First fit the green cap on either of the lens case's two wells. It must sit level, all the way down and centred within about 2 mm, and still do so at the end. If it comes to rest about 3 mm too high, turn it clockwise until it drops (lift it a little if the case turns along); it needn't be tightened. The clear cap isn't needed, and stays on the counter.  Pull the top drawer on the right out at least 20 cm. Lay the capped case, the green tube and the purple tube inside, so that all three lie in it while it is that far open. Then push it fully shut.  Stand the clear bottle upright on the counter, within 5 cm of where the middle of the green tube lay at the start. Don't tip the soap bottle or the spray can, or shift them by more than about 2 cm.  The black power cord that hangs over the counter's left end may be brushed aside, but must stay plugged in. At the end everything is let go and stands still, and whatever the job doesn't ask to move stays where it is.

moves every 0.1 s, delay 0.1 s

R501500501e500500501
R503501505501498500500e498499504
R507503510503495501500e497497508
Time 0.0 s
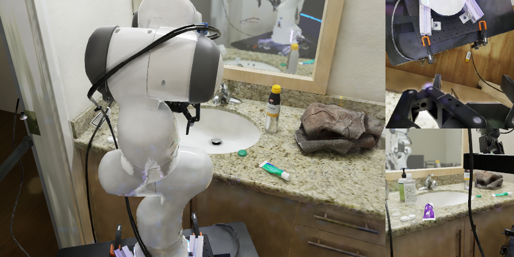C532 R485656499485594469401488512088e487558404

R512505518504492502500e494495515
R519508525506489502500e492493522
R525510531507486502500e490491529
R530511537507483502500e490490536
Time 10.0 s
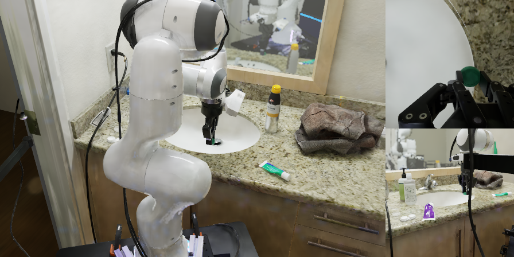C532 R515697551499600502472501404031e490559460

R454494499498483499490
R455495498498483499490
R456495499498483499490
R456495499498483499490
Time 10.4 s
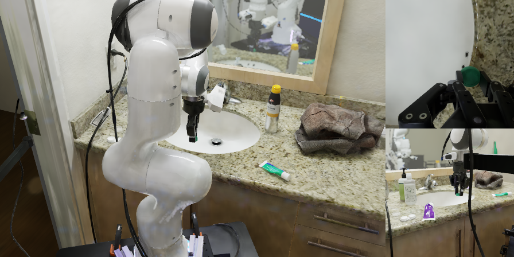C532 R499695552499600502485502401031e487558459

R457496500498483499490
R457496500498483499490
R457497500498483498490
R457497501498483498490
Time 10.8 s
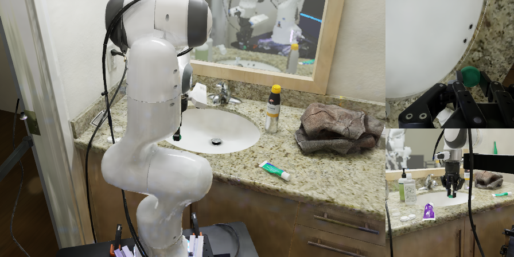C532 R486695553498600502497502400031e484558458

R457497502498483498490
R456497504498483498490
R457497506498483499490
R457499508498483499490
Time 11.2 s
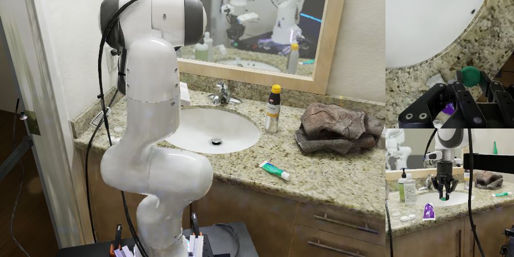C532 R470694553499600502513502401031e481558458

R456501509498482499490
R456503511498482499490
R455505512497483499490
R454507513497483499490
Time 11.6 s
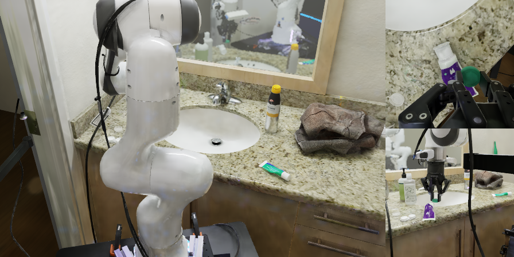C532 R456693554499600502527503404031e478558459

R454508513497483499490
R454509513497485499490
R457509513497487499490
R462509513498490499490
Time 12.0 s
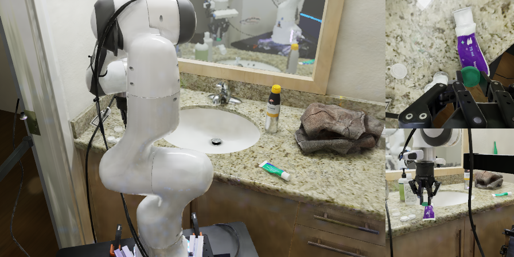C532 R442694555499600502541502409031e476560463

R468508513498493499490
R478508511498495499490
R482508510498497499490
R485508509498498499490
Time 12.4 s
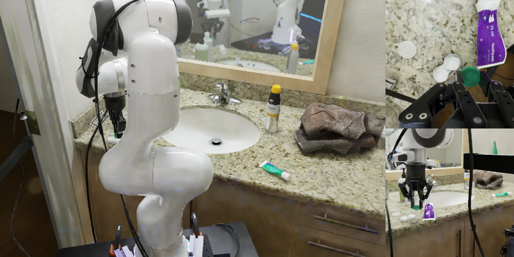C532 R433695557499600502547502412031e474562467

R486508508498499499490
R486507508
R487507508
R488507507
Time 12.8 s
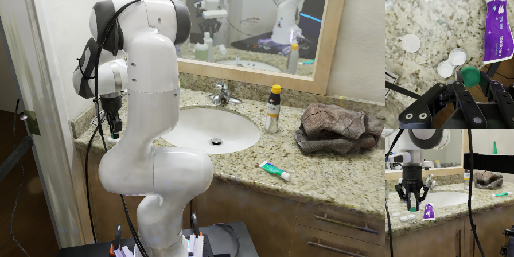C532 R429696557499600502547502412031e474563469

R488507507498499498490
R489507507498499498490
R491506507
R495505507
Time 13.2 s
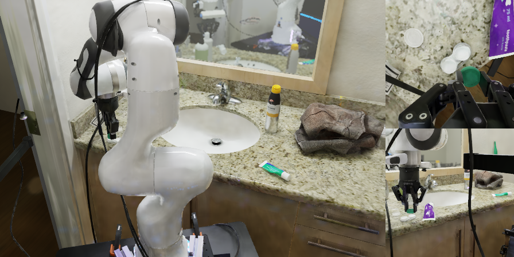C532 R426696558499600502547502412031e473564471

R497504506
R499504506
R499504506
R499504506
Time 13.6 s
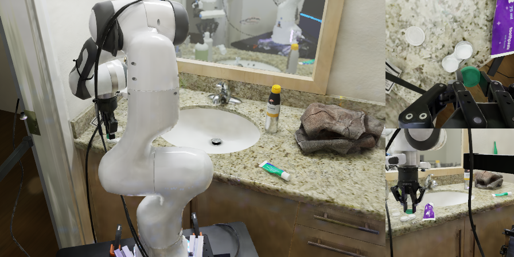C532 R425697558499600501547502412031e473564471

R498504505
R498503504
R499502502
hold
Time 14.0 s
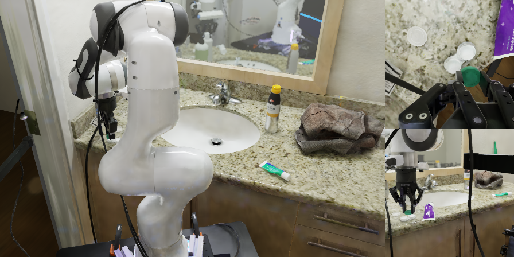C532 R425698559500600500548500412031e473565473

hold
R502499499
R501499499
R501499499
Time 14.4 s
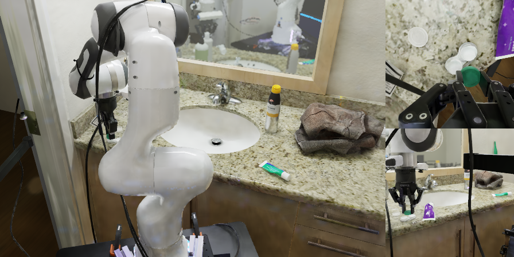C532 R425698559500600500548500412031e473566474

R501499498
R501499499
R501499499
R501499499
R501499499
R499503506
R498506513
R496509518
R495511520
R496512518
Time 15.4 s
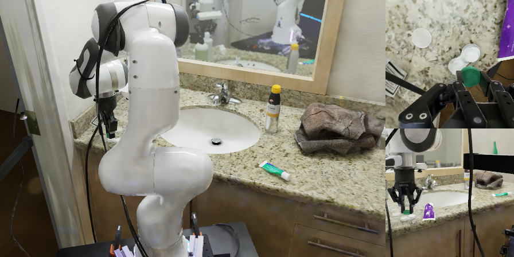C532 R424698561500600501548500412031e473567475

R497514514
R498514510
R498512507
R498512506
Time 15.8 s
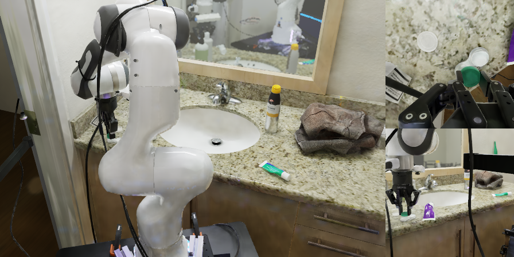C532 R424700564500600500548500412031e473569478

R497512506
R497513506
R497512507
R497510507
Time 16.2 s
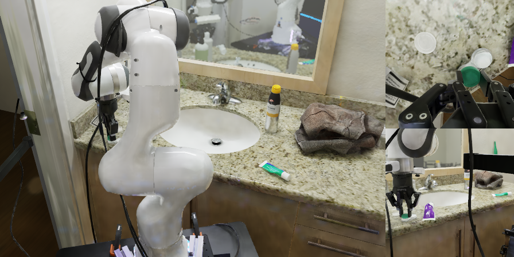C532 R424703564501600499548499412031e473570480

R496508508
R496506508
R496505507
R496506507
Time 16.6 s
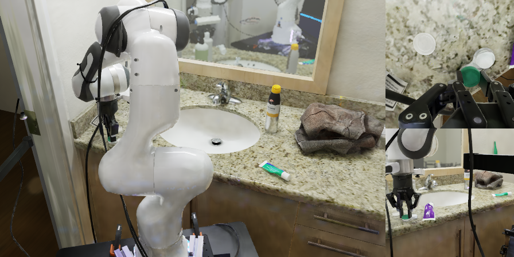C532 R425704564501600499548498412031e473570481

R496505506
R496505505
R497505502
R498505501
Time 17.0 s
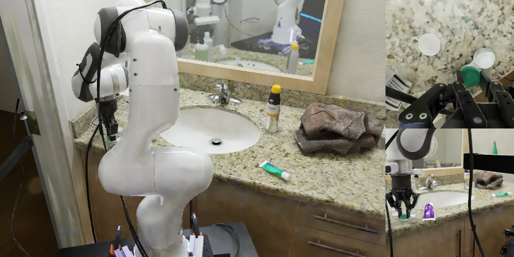C532 R424704565501600500548500412031e472571481

R499505499
R500505499
R500505499
R500505499
R500505499
R500505498
R500505498
R500505498
R500505498
R500491499
R500478499
R500478499
R501479497
